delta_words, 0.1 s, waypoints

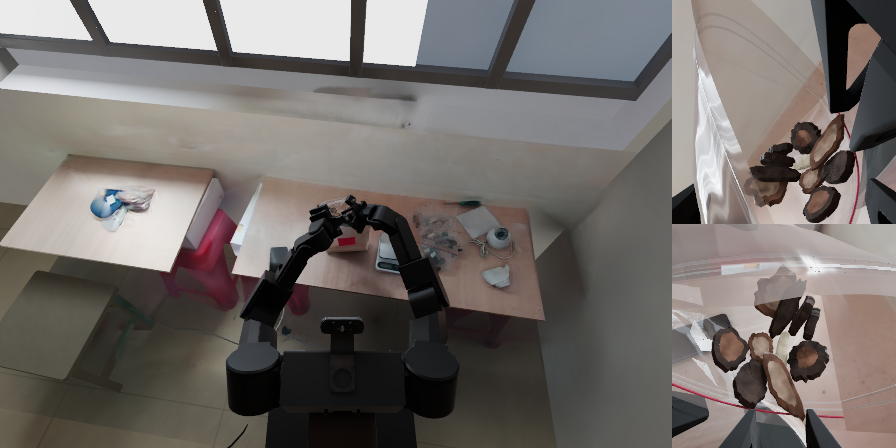R 18 1098 754, -77 52 38, 41 -6 91, 24. L -30 1064 738, 17 47 86, 46 74 -49, 79. Camera 1367, -1 84 55, 100 1 0

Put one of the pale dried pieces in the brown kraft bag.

R right 1 down 3 away 4 tipaway 0 open 1 L right 1 near 1 cw 1 close 37
